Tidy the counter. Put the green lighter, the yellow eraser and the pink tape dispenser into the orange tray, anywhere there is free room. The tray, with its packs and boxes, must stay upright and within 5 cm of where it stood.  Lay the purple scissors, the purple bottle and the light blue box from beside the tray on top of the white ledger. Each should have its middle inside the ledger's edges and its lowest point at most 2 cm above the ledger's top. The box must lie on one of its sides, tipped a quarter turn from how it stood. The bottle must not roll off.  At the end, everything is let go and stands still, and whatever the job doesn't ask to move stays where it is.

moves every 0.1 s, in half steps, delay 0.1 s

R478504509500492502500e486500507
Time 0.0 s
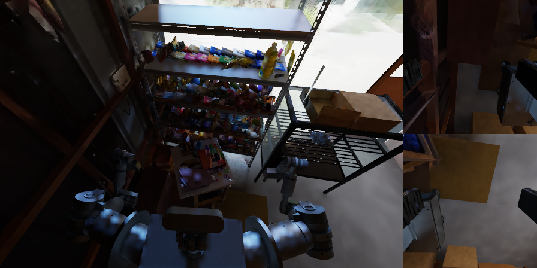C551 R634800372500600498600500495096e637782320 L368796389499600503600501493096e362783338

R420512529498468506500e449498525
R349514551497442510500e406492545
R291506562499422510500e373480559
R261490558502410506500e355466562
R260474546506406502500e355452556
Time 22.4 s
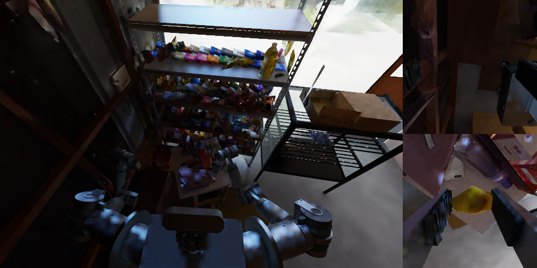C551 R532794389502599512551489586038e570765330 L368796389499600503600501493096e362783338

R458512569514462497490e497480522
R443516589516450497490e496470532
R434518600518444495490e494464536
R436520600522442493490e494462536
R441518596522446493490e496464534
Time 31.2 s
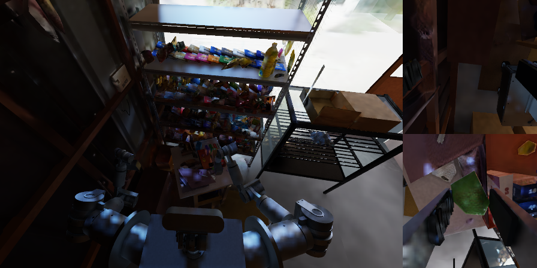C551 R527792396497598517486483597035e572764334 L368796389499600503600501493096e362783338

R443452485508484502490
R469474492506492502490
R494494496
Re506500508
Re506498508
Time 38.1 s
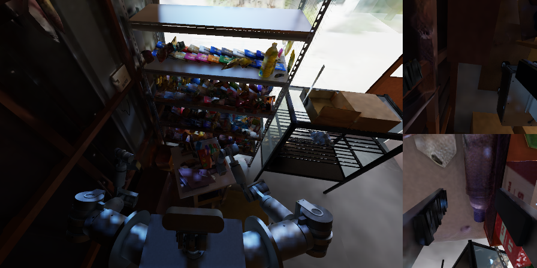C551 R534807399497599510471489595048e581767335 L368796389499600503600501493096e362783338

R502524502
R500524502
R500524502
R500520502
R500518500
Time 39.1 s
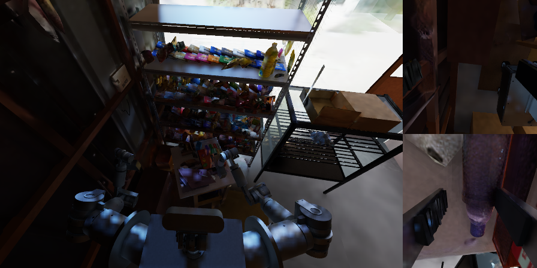C551 R535816397497599510471489595048e583771332 L368796389499600503600501493096e362783338

hold
R497502512
R495504522
R497502516
R498510506
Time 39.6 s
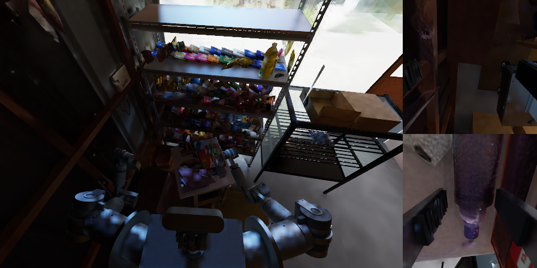C551 R535817399497599510471490595048e583771332 L368796389499600503600501493096e362783338

R498522502
R500522500
R500518500
R500510500500500498460
R500504498500500498460
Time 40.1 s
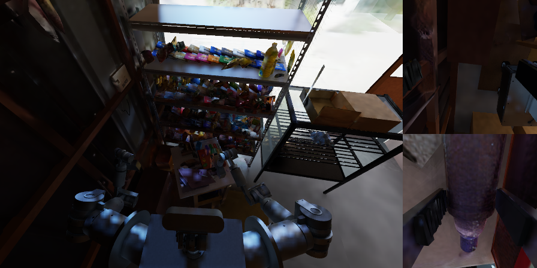C551 R534821400497599510471489595044e583771332 L368796389499600503600501493096e362783338

R500502500500500500460
R500500500500500500461
R500500500500500500461
R512500503
R522498507
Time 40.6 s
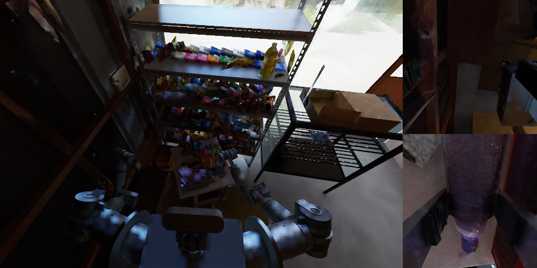C551 R534821400497599510471489595039e583771332 L368796389499600503600501493096e362783338

R525498509
R525500509
R523492509
R520484507
R502452500498502500490
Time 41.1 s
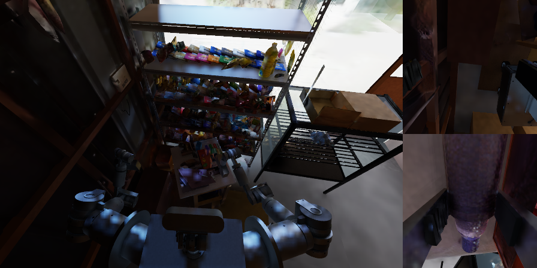C551 R541820402497599510471490595039e586771333 L368796389499600503600501493096e362783338

R485422491498506500490
R475422487498508500490
R471430484496510498490
R483460491
R494492500
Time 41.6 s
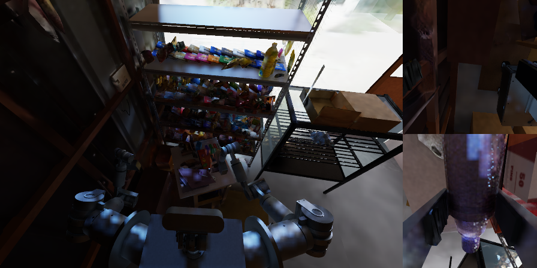C551 R537803399499600507477493597039e580765337 L368796389499600503600501493096e362783338

hold
hold
R461504476e477500485
R377512421e425494450
R321510378e389486424
R354500394e412484435
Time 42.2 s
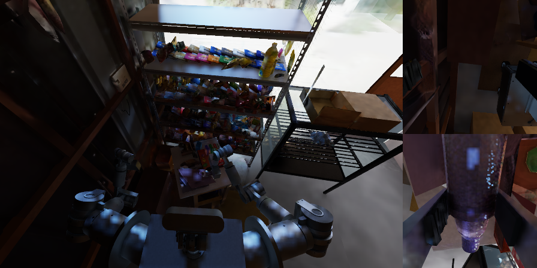C551 R519804388499600507478493597039e572764332 L368796389499600503600501493096e362783338

R437496452e464492470
R489498491
hold
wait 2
R500510500
R500520500500500502490
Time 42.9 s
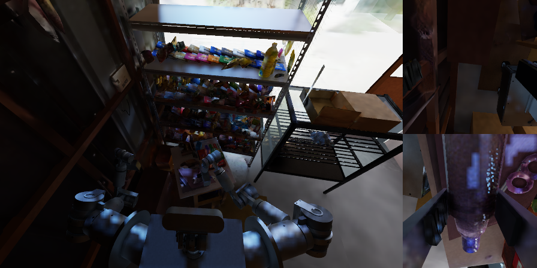C551 R506804378499600507477493597039e562762325 L368796389499600503600501493096e362783338

R502522500
R502520500
R500514500e517506511
R500512498e519506515
R502506502502500500516
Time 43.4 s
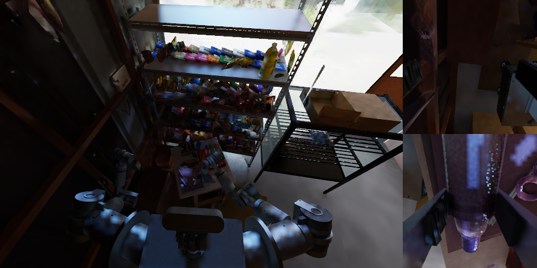C551 R506809377498600507477493597039e564764325 L368796389499600503600501493096e362783338

R500500502500500500516
R500500500500500500510
hold
hold
hold
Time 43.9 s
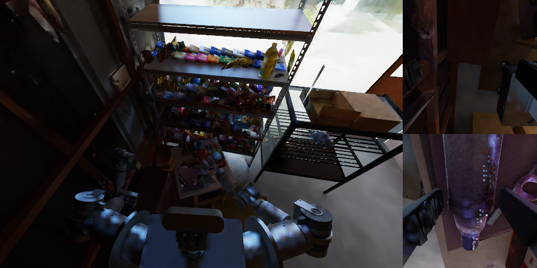C551 R506809378498600507477492597056e565765326 L368796389499600503600501493096e362783338

R506472500
R512444497
R530432498500500500510
R548428499500500500510
R560428503502500502514
R566428502502500502511e538496540
